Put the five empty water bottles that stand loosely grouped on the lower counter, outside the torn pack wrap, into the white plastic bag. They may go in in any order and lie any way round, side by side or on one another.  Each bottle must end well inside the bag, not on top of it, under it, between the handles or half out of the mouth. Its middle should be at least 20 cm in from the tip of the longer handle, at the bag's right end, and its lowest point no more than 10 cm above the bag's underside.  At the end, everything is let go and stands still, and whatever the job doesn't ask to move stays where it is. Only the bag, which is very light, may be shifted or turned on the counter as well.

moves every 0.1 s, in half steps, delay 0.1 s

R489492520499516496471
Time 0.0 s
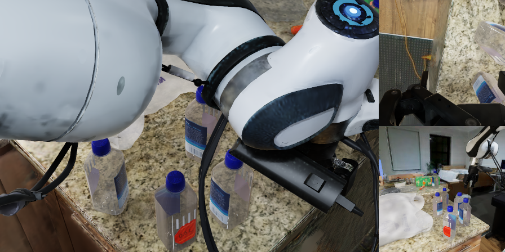C548 R538666366502599515421493561085e441560297

R477484541501530490471
R466476557500542485474
R461470564501548482484
R458468559501550480494
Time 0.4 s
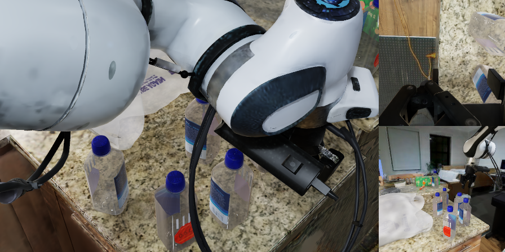C548 R535665373507599514429495571059e440560298

R459466553502552478500
R463472548500554477500
R463478546500554477500
R465486547500554477500
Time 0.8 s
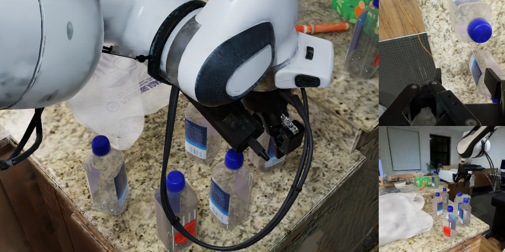C548 R528661383518598510449501586056e435560298

R467492547502554478500
R469494548502554478500
R471494548502554478500
R474494551499552479500
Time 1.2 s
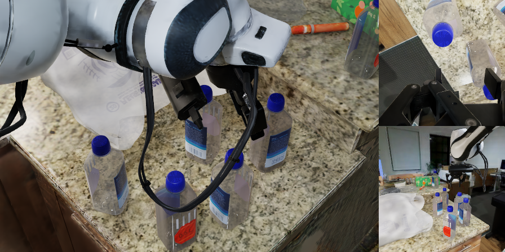C548 R522660392530595504474504596056e431560301

R476494554499552479500
R477494556497554481500
R479494558496556482500
R478494562496556482500
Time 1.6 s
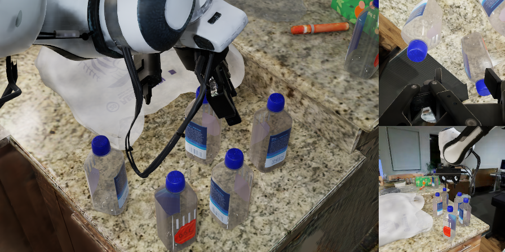C548 R515660399539592496499505600056e431561306

R479494565498554483500
R478496569498554483500
R477498571498554483500
R478500569498552483500
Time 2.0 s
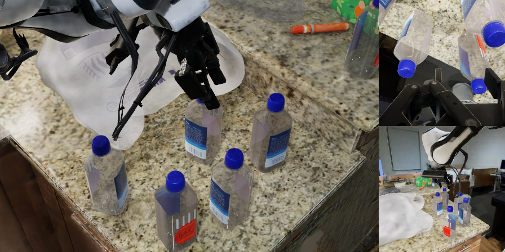C548 R510660408544588485525504597056e435561314

R481500563498548485500
R485500556497540489500
R493500542498528493500
R495498536498524493500
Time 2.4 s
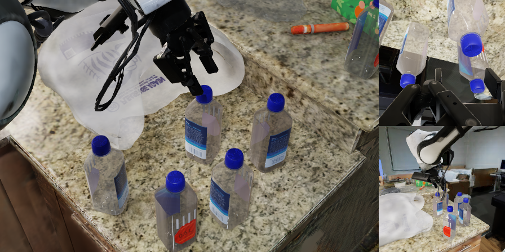C548 R506660415546585474546502589056e444563322

R494496530498520493500
R493494527498518493500
R491494527498518493500
R491494527498516493500
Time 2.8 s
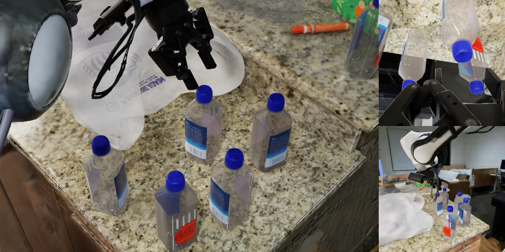C548 R504661419545584470554501584056e449564327

R491494525498516493500
R491494525498516493500
R495494519497512495500
R498494514497508497500
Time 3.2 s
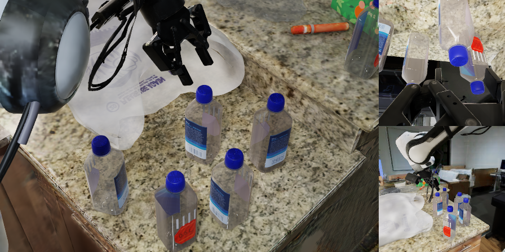C548 R503661421545583467559499580056e451566331

R501494511497506497500
R502492507
R502492507
R501490504
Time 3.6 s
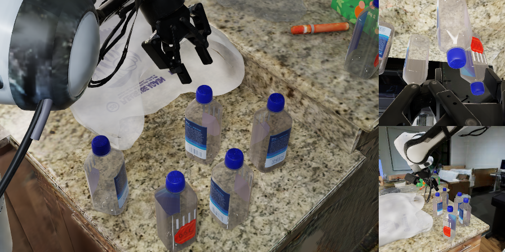C548 R503661422545583466561500579056e453567332

R501492504
R501496504
hold
hold
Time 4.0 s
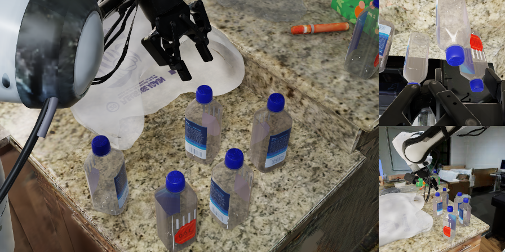C548 R503660423545582465562500578056e453567333

hold
hold
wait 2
R510510486499494496500
R520520472496490493500
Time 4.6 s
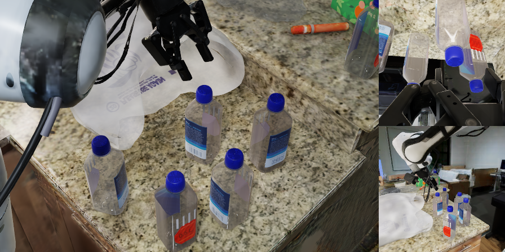C548 R503660423545582464562500578056e454568334

R521536468492488490500
R520544470493486488500
R517546475496486491500
R510536484500490494500
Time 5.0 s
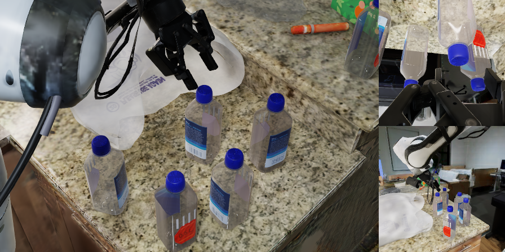C548 R505664420551577462559501581056e454568334

R506532491501492496500
R505528495501492496500
R504530499501492496500
R502532499501492496500
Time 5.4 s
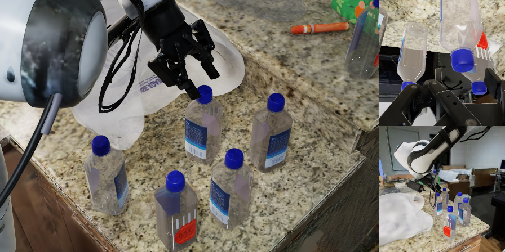C548 R506667418555575462556501583056e454568334

R502534501501492496500
R502534499501492496500
R502528499501494498500
R502522499
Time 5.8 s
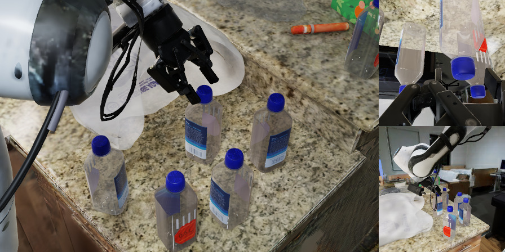C548 R506670418557573462554501584056e455569335

R502516499
R502512499
R502510499
R502508499
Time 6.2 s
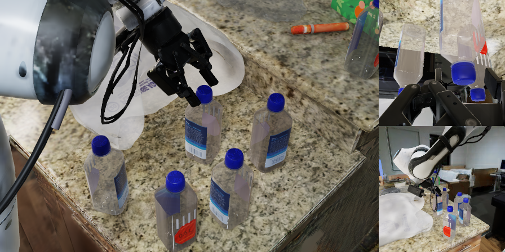C548 R506672419558573463553501585056e455569336

R501506496
hold
R499496496
R501492496
